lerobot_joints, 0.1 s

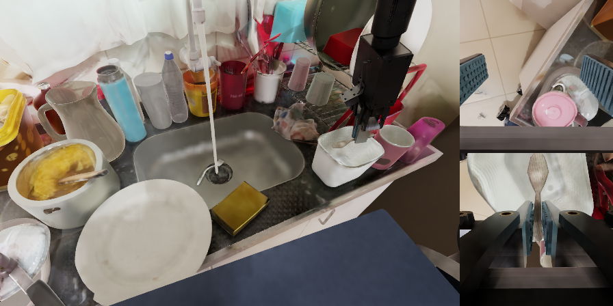R joints 33 32 -97 102 128 -31, 350 -428 241, -8 -26 -96, 94 -34 1, 8. L joints -56 1 -106 78 -127 119, 351 500 303, 30 1 -95, 62 -76 19, 84. Torso joints 54. Base. Head -19 47. Camera 102 -22 573, 63 -24 -74, -32 -95 3
{"right_j1.pos": 33.0, "right_j2.pos": 32.0, "right_j3.pos": -96.7, "right_j4.pos": 102.4, "right_j5.pos": 128.4, "right_j6.pos": -31.4, "right_grip.pos": 10, "left_j1.pos": -56.2, "left_j2.pos": 0.7, "left_j3.pos": -106.2, "left_j4.pos": 77.8, "left_j5.pos": -127.0, "left_j6.pos": 118.7, "left_grip.pos": 100, "t1.pos": 54.0, "forward.pos": 0.0, "left.pos": 0.0, "turn_left.pos": 0.0, "pan.pos": -18.8, "tilt.pos": 47.0}

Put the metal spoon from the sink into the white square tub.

{"right_j1.pos": 29.7, "right_j2.pos": 29.3, "right_j3.pos": -101.7, "right_j4.pos": 100.4, "right_j5.pos": 126.2, "right_j6.pos": -30.2, "right_grip.pos": 0, "left_j1.pos": -56.2, "left_j2.pos": 0.7, "left_j3.pos": -106.2, "left_j4.pos": 77.8, "left_j5.pos": -127.0, "left_j6.pos": 118.7, "left_grip.pos": 100, "t1.pos": 54.0, "forward.pos": 0.0, "left.pos": 0.0, "turn_left.pos": 0.0, "pan.pos": -18.8, "tilt.pos": 46.9}
